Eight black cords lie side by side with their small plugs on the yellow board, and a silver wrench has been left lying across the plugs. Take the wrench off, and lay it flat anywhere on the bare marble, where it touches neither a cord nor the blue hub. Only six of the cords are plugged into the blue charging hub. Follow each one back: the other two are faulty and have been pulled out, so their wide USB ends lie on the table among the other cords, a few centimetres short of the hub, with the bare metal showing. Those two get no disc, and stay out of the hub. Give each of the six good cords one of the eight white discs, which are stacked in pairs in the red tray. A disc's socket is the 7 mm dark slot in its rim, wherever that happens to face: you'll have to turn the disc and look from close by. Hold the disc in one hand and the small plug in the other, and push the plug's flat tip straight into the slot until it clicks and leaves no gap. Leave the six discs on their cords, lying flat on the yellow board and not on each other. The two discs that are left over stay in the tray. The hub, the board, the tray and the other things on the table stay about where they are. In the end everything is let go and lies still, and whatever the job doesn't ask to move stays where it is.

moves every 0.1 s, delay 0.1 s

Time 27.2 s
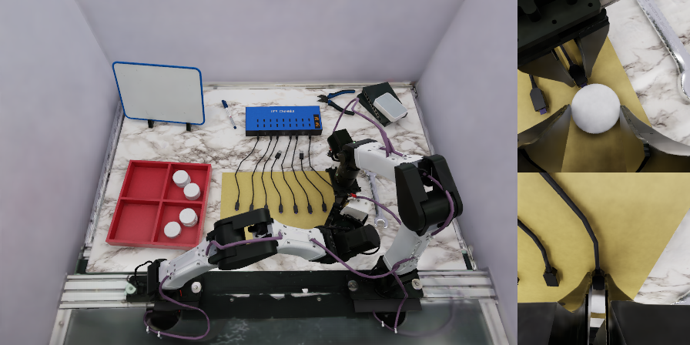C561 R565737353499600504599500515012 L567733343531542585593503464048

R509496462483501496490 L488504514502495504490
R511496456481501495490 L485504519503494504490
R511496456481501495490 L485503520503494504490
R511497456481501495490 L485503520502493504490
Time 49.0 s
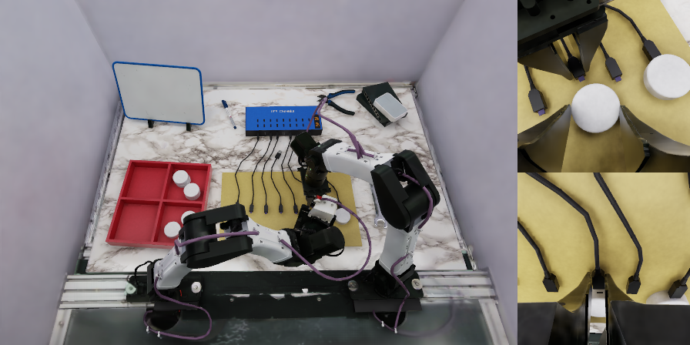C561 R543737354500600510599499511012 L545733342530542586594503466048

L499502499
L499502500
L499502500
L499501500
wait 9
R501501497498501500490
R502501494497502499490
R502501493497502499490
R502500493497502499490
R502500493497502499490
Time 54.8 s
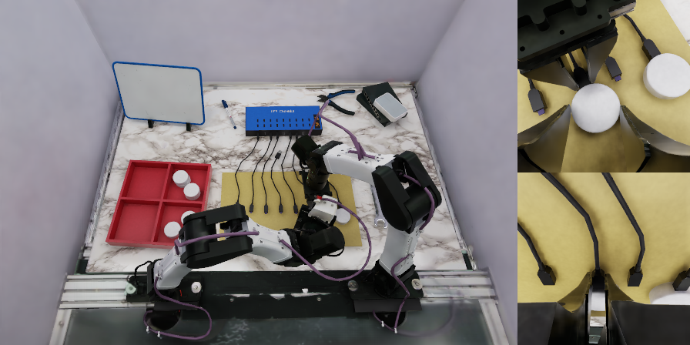C561 R544737351500600506600500509017 L545734342530543585594504465054

L503492505502499497500
L505489506502498496500
L505489506502498496500
L505489506502498496500
R502488503 L505476504502498495500
R502478506 L506463502503498495500
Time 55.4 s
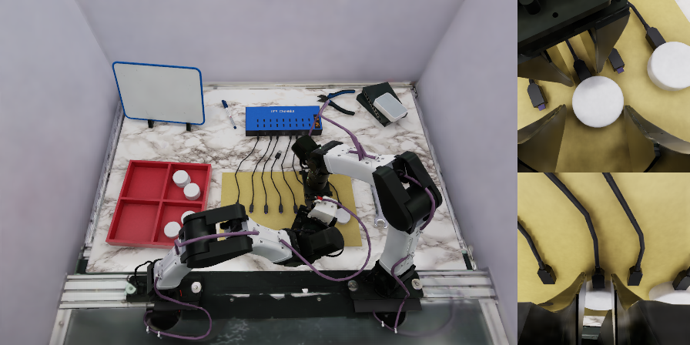C561 R544737350500600506600500509024 L544735341530545584593506464058

R501470510500501499500 L506457496502500496500
R497464516 L506451492502502496500
R488472513 L482455489499509504500
R482481505499501499500 L457464488496516513500
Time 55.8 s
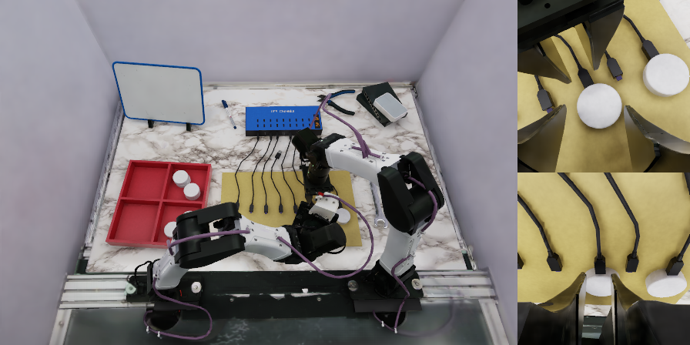C561 R543730353500600506600500508024 L544728342530545584593505464058

R479491498498501498507 L433476485492524521500
R476496495498502498507 L419485484490529526500
R477501495498502498508 L414495484489532528500
R480502496498503498500 L413503480488534529500
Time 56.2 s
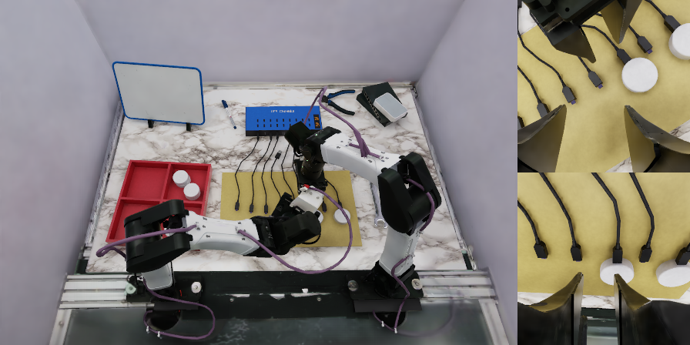C561 R537725353499600507600501508031 L525718339537555575583516447058

R482502499499503498500 L413509476487536529500
R482501501500503499500 L413513475486537529500
R486504499 L413514474486538529500
R490507496 L413514473486540529500
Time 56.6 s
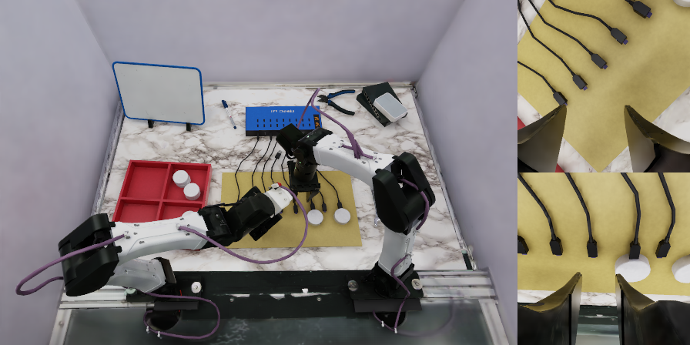C561 R532725351499600506600501506033 L499716337540570558561527426058

R494507496 L415514472486541528500
R496508496 L416513472486542527500
R499508498 L418512473487542526500
R501508499 L420510474487542525500
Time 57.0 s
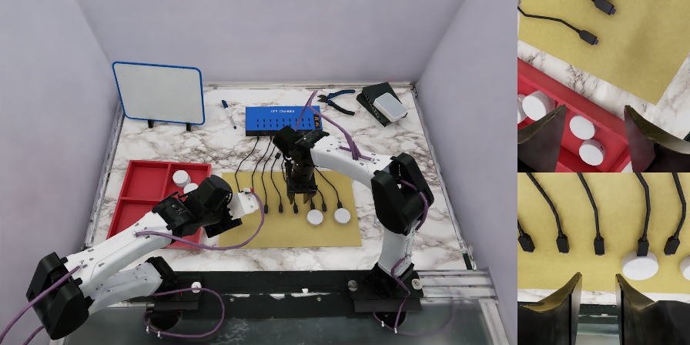C561 R531725350499600506600501505033 L472716336535584542532531411058

R501507499 L426506479488539522500
R500507500 L432502485489536519500
R500506500 L449506492492527512500
R500506500 L463515495495519507500
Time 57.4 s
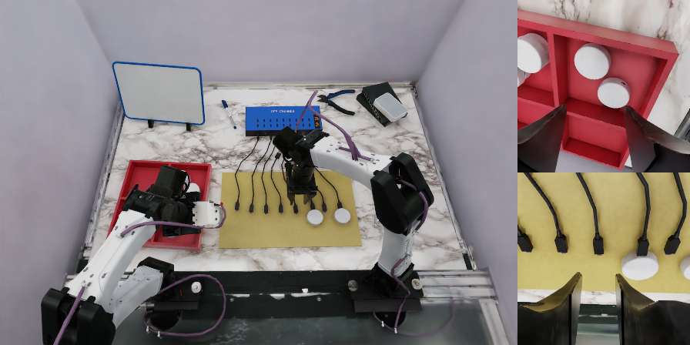C561 R531725350499600506600501504033 L445718333521594526504526403058

R500506500 L482519493495513502500
R500506500 L493521489495507499500
R500505500 L502516491496505497500
R500505500 L506511494497503496500
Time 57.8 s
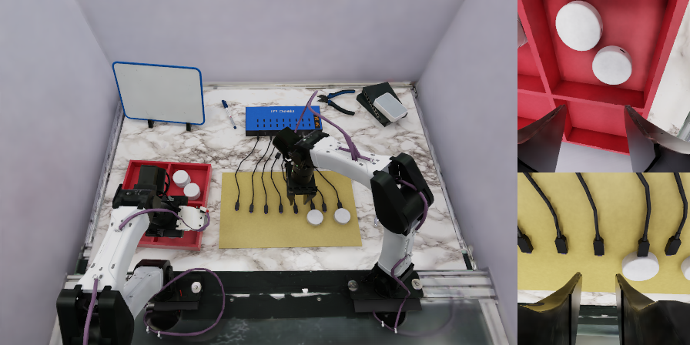C561 R531726350499600507600501504033 L436722332516597520494521402058

R501504500 L507507496498502496500
R501504500 L507506496498501496500
R501502500 L507506495498501496500
L507506495497501496500
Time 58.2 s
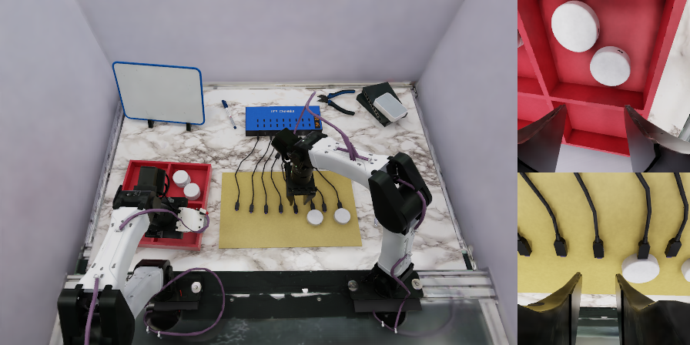C561 R531727350500600507600500505033 L436722332517597520493521403058

L507506495498501496500
L505503497498501497500
L503502498
hold
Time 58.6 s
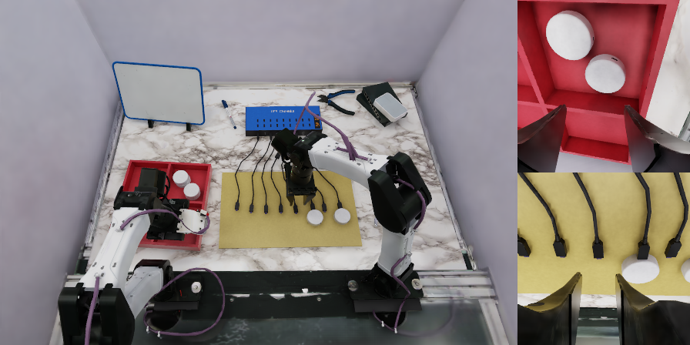C561 R531727350500600506600499505034 L437724331520596518493520402058

hold
hold
hold
R499518501500499500500 L501501499499500499500
R497536502500498500500 L504502498498500498500
